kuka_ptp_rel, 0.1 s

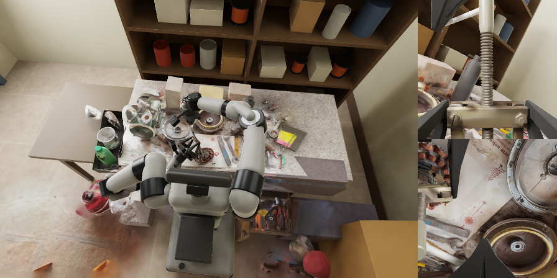R joints -93 4 -88 -79 15 21 -72, 422 88 197, -6 -7 -100, 76 64 -9, 0. L joints 3 61 -58 -114 55 -57 -20, 346 63 143, 69 -63 36, -72 -54 44, 64. Camera -199 -32 1178, 48 2 -88, 7 -100 2

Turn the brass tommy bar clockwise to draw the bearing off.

R: PTP_REL {A1 0.02, A2 0.02, A3 0.02, A4 -0.02, A5 -0.07, A6 0.00, A7 -0.02}
L: PTP_REL {A1 -0.38, A2 0.82, A3 0.00, A4 -0.60, A5 0.13, A6 0.23, A7 0.05}
L: GRIP(22.9)
